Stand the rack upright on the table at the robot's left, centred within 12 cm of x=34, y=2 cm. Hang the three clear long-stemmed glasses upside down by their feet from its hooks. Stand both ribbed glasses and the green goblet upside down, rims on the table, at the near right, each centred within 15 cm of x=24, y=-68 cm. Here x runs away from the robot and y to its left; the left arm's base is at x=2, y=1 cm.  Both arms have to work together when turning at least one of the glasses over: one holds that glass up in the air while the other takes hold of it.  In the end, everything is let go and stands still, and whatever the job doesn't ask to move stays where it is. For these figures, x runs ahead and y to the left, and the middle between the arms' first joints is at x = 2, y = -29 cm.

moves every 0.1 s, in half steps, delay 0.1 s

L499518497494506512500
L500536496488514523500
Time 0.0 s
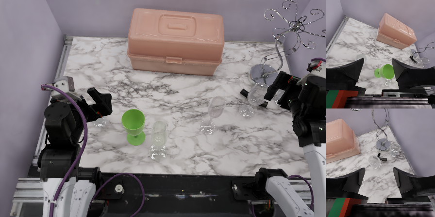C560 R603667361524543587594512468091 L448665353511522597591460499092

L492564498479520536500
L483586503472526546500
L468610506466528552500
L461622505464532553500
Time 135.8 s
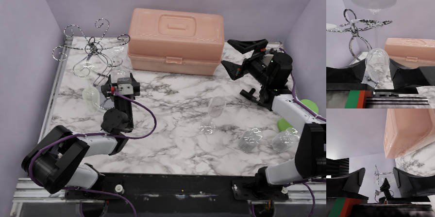C560 R560664403450508586498599490090 L465673381488471595599503513069

L497524496496506503490
L494530495495504504490
L492532494494504504490
L495520497
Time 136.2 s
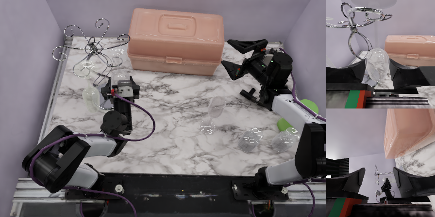C560 R560664403450508586498599490090 L464676380490474596599506512069

L496508500
L496506503
L496506503
L496506503
L496506503
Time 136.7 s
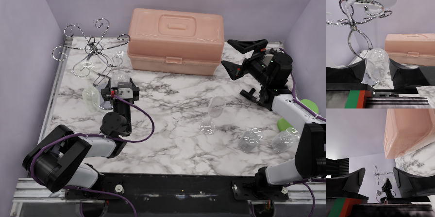C560 R560664403450508586498599489090 L464677380491474596599507511069

L497506501
L497506501
L497506501
L497506501
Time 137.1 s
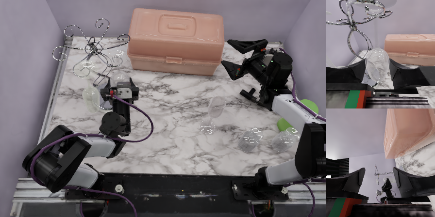C560 R560664403450508586498599489090 L464677380492474596599506510069

L497506501
L498506499
L497506501
L497506501
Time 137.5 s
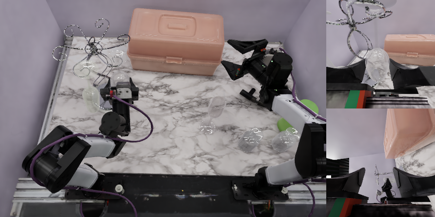C560 R560664403450508586498599489090 L464677380492474596599506509069

L497506501
L497506501
L497506501
L498506499
L500506500
L500504500
L500506500
L500504500
L500504500
L500504500
L500504500
L500504500499500502522
L500502500499500502522
L500502500499498502521
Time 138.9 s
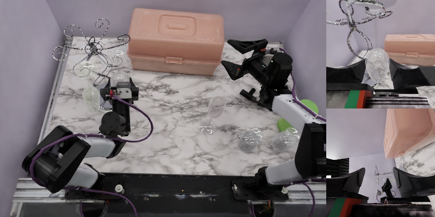C560 R560664403450508586498599489090 L463678380492475596599506510078

L502492501
L501486485504498500500
L499486468504496500500
L492484437504490500500
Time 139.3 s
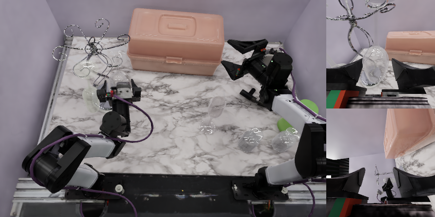C560 R560664403450508586498599489090 L462680379489477597599508513090

L487478412504486500500
L507484407503498504500
L526492410498508508500
L557510433490524524500
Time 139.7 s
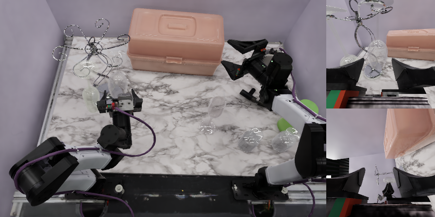C560 R560664403450508586498599489090 L464679367490478597599509512090

L579524451482534540500
L601526466479544550500
L620526467478556556500
L637512469476566555500
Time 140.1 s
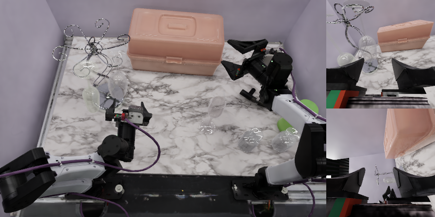C560 R560664403450508586498599489090 L474682359508484598597522495090

L644506468474574552500
L642506474466576548500
L639512475457576545500
L631516482447574542500
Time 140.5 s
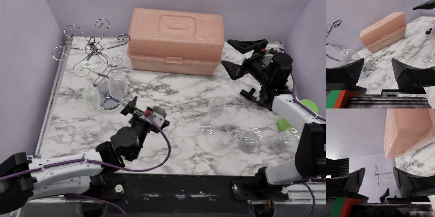C560 R560664403450508586498599489090 L493679356539500592584541464090

L624518487440570539500
L608522490433568538500
L602528485430568536500
L596514471427570532500
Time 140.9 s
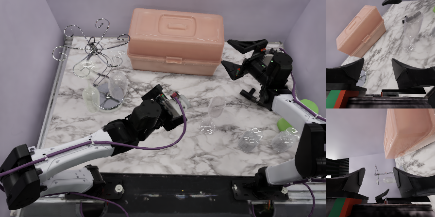C560 R560664403450508586498599489090 L510679358560533573560542432090

L593502460427572528500
L593488458433574522500
L591478459437574517500
L584480469448568509500
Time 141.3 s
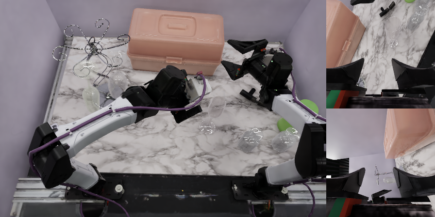C560 R560664403450508586498599489090 L524679359570560539532522408090

L576480474457562505500
L561484486470546498500
L554482501480534494500
L534480499488524492500
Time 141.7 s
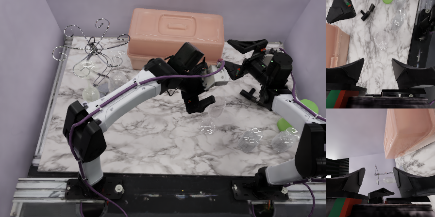C560 R560664403450508586498599489090 L536677360572569509509504400090

L520478497496516491500
L509478491498512490500
L506476492500510491500
L508474493501510489500
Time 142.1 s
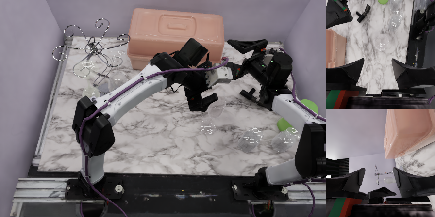C560 R560664403450508586498599489090 L539678360572570503504500400090

L509474496501508489500
L508474497501506489500
L507476499502504492500
L506480501503502495500
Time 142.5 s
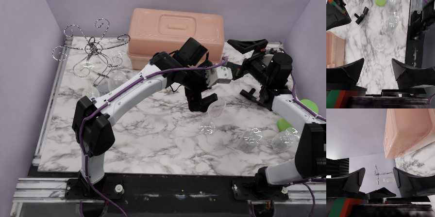C560 R560664403450508586498599489090 L539677359573568500502499400090

L504486502
L502494501
hold
hold
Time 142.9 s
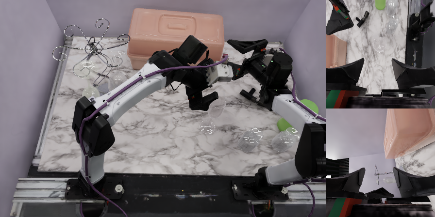C560 R560664403450508586498599489090 L540675359575566500500500400090

hold
L520510501503498499500
L542520501505496496500
L557536498504498497500
L566556494
L560572493497498505500
L553580498494496508500
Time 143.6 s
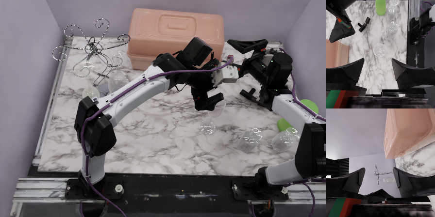C560 R560664403450508586498599489090 L546675359577563501499503400090

L540570505495494506500
L534558504497494505500
L529548501497496505500
L526546498497496505500
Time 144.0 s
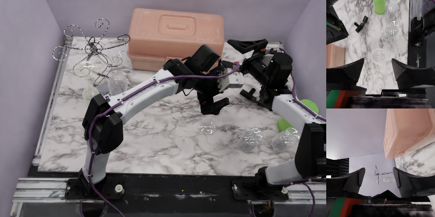C560 R560664403450508586498599489090 L551681359577564500499502400090

L521544499496496507500
L515538501497496505500
L512530499497496505500
L511526501498496504500
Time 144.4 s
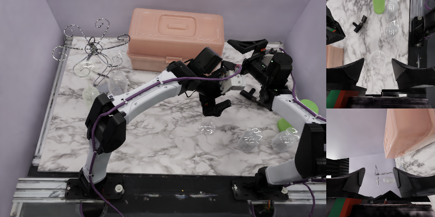C560 R560664403450508586498599489090 L552684359576565499499501400090

L511526501498496504500
L512526499498496504500
L509526500498496504460
L505522498498496504460
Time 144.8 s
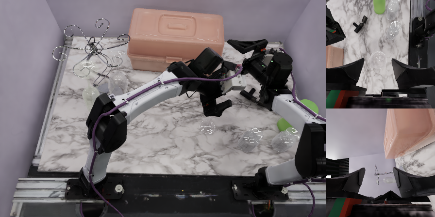C560 R560664403450508586498599489090 L553685359576565500499501400085

L500516500498498504460
L497510501499498502460
L496508500498500504460
L496510500498500504460
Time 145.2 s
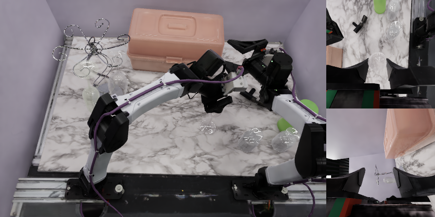C560 R560664403450508586498599489090 L554686359576565501500501400054

L494510499
L494508499
L494508499
L495508497
L495508497
L495508497
L495508497
L496508495
L496508495
L495508497
L495508497
L495508497
L496508495
R494518490475492510500 L485494490495500509490
R486536479450484519500 L475482483492500516490
R480532469430474531500 L465460489498496517490
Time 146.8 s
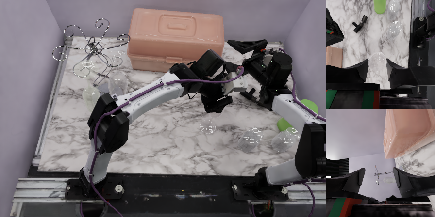C560 R560666402449511585497599485090 L554686359575566500500500400054

R475510465421468540500 L461438498508494515490
R465486464428460544500 L434426498523494516490
R455482461432454544500 L415414499537496515490
R433496464452450536500 L396398496554500509490
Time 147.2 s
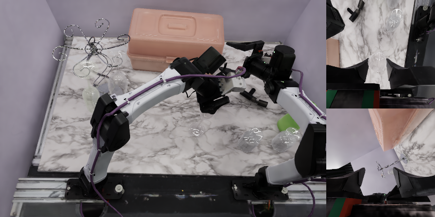C560 R557666399436526572487589457090 L547686357564577501503499400054

R421502466470448527500 L378386493564502506490
R400502467501452516500 L383368505580510489490
R382496467527452509500 L397360521591516475490
R374490456546460506500 L420366538604522459490
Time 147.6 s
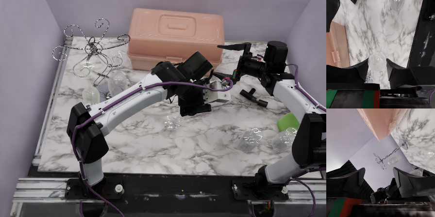C560 R547668395420527554489581442090 L526681353554583515499519402054

R381496448556466504500 L444368552615526447490
R400504444552476504500 L462370566625528440490
R417498451552484504500 L474362577632528435490
R440496463540490505500 L487360583634528441490
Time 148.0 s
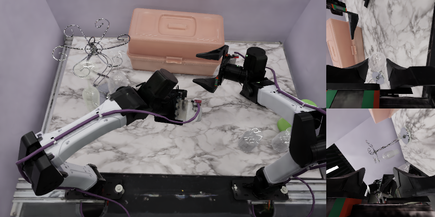C560 R529669386411516543496591459090 L511679352564569534489553416054

R455498466529492504500 L492358581633526447490
R474496480519496503500 L511358584619524453490
R485496490513498502500 L523358582606522460490
R492494498508500502500 L531360576584518464490
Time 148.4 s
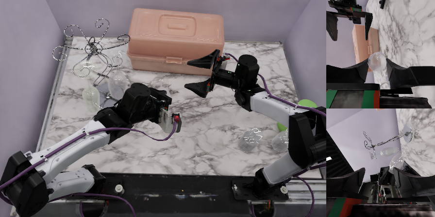C560 R523670380409510539497595470090 L505683362574546549487582444054

R494496499506502501500 L530372569567514469490
R495498497 L524380546553510471490
R495500497 L518382527546508472490
R495498497 L515378514543506473490
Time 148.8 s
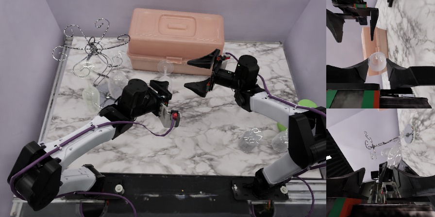C560 R523670381409509540496596472090 L507682370577537552486589457054

R496498498 L512378511541506472490
L511384510539504473490
L511386510537504472490
L508390511534502473490
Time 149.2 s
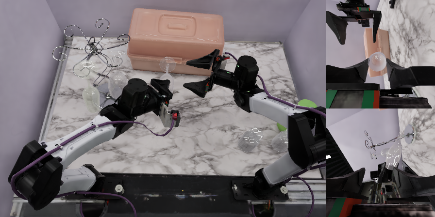C560 R522669380409508541496596473090 L508680371578534552487591460054

L506402510531502475490
L504420509525500481490
L504442509519500485490
L505460507514500491490
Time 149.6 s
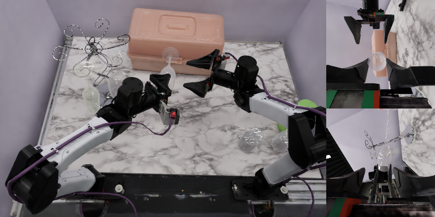C560 R522669380409508541496596473090 L508672371581523554493595469054

L505472507508500493490
L504480505505500494490
L503488504
L501494503
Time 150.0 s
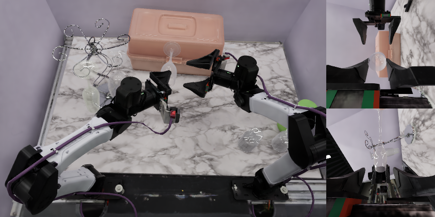C560 R522669380409508541496596473090 L508668372582518554496596474054

hold
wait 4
L502504501
L502506501
L502506501
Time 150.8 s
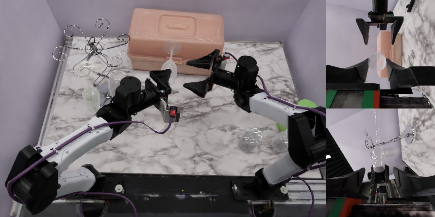C560 R522669380409508541496596473090 L509666372582516554498597475054

L500506500
L498506499
L498504499
L498504499
R483500511 L498504499
R467500521 L498504499
R448500532 L498504499
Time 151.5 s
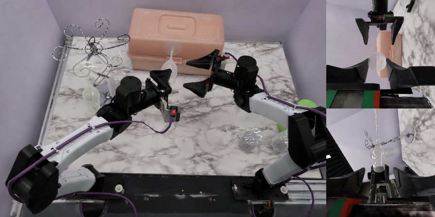C560 R521669380409508540496596473090 L509667372582516554498597474054

R439498545
R442494542
R449490534501504503500
R458488526
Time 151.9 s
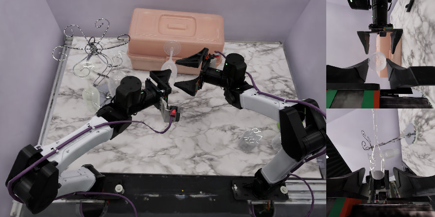C560 R512671383408509538498596472090 L509667372582517554497596474054

R463486524
R470486523500502504500
R474488520
R481488519
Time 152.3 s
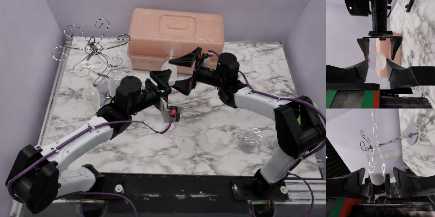C560 R507671383408509538498596473090 L509667372582517554497596474054

R488488519
R493484519
R494484520
R494484520
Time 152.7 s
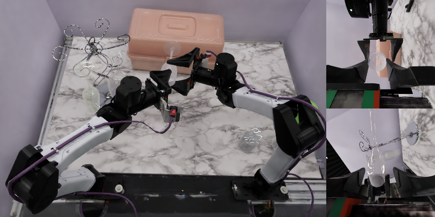C560 R506671383408509538498596472090 L509667372582517554497596474054

R494484520
R496486516503502504460
R497492510501502503460
R500496504502500501460
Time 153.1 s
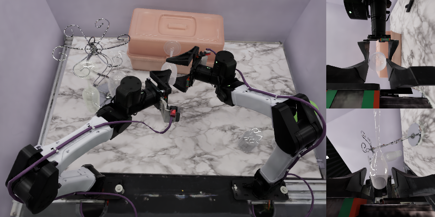C560 R505670385408508539497596472069 L509667372582517554497596474054

R501496503502500501460
R501496503502500501460
R501496503502500501460
R501496503
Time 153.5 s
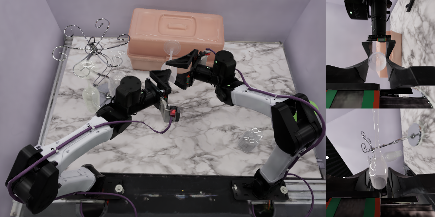C560 R505670385408508538497596472056 L508667372582517555497597474054

R501496503
R502496501
R502496501
R502496501
R502496501
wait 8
L501502498499500502539
L501502498499500502539
L500502500499500502537
L501510503
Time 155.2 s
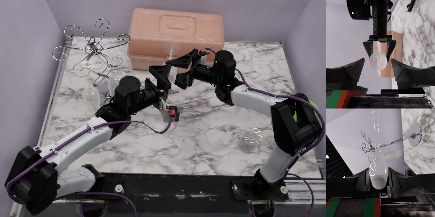C560 R505670385408507538496596473056 L508666372582516555498597475089

L502514505
L503514504
L503514504
L503512504
L501508503
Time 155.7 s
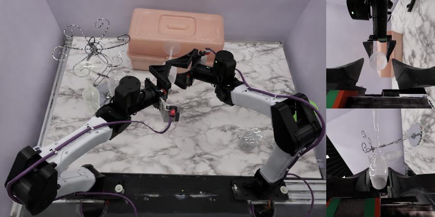C560 R505670385408507538496596473056 L508666372582516555498597475091

L489510490496500503500
L480512478495502504500
L460512459493506505500
L444514442492508507500
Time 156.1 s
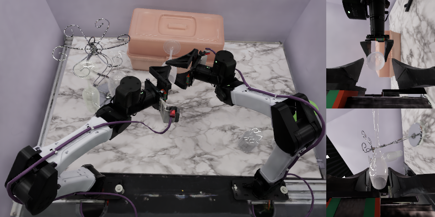C560 R505670385408507538496596473056 L508667371582519554496596473091

L420504446500502509500
L409500453508496511500
R496506498520500488490 L414502465520488513500
R493512496540498478490 L426512473526484515500
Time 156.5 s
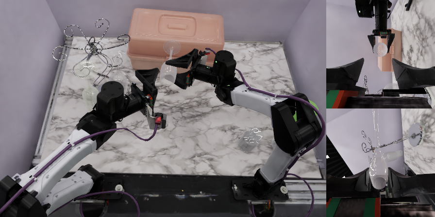C560 R505670385408507538496596473056 L496661364582515556497597478091

R482506500568496468490 L463530463520492510500
R473498504589492462490 L489536456513498502500
R461492518603490461490 L517538453496514495500
R455498531610490462490 L539534450484526492500
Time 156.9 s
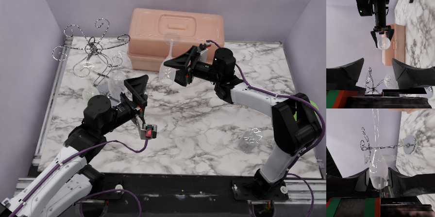C560 R503669386408507540508600502056 L490662357581511558496599488091

R454516551609492464490 L528512485480518492500
R455532562606494464490 L515500510480508494500
R453532570605494466490 L505494516487502495500
R451524574608494470490 L500488513493500496500
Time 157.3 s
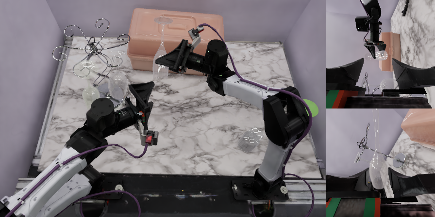C560 R497670395408503538523584549056 L495664354585513551497598481091

R447516572609492472490 L496494503
R446514571608490474490 L498498499
R444518566605490475490 L496496500
R439522561601488473490 L496496500
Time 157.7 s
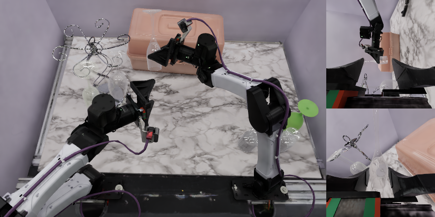C560 R491673408407497537531548582056 L495664355585514550497598479091

R440518546591488477490 L497498501
R443514536581488478490
R450510519562490485490
R458506512546490490490
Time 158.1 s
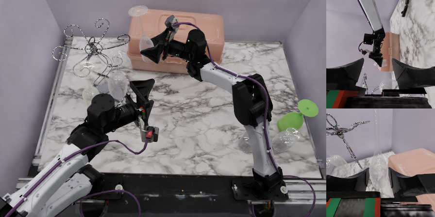C560 R483675418405492532531507595056 L495664355585514550497597478091

R470508501526492493490
R479510494512494495490
R488512489505496496490
R489512487502496496490
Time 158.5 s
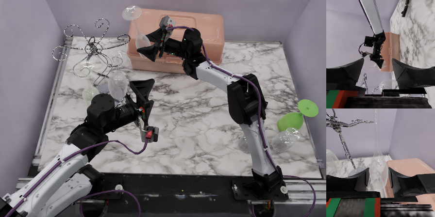C560 R480675421405490529530491595056 L495664355585514550498597478091

R487512486499494497490
R487512486497494496490
R489510487497494496490
R491512491
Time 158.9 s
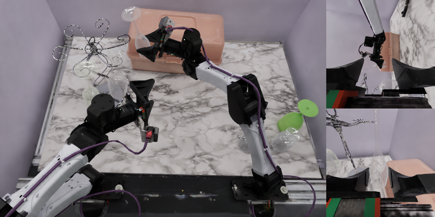C560 R479675420404490528529490595056 L495664355585514550498597478091

R496510495
R499508502
R503504504
R503502504
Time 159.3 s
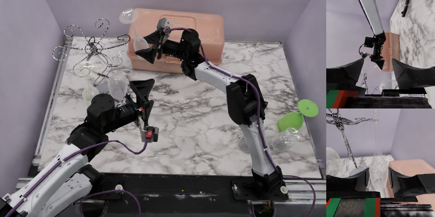C560 R478676419404492526527490596056 L495664355585514550498597478091

R503500504
R503498504
R503496504
R504498502
hold
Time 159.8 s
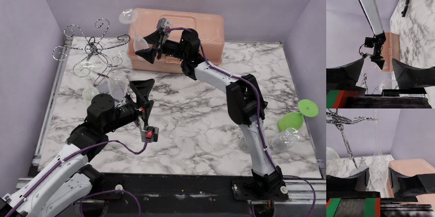C560 R478676419404492526527491596056 L495664355585514550498597478091

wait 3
R497476492504506502490
R491454482507510504490
R475454465506508501490
R458456447504504500490
R445476445501500498490
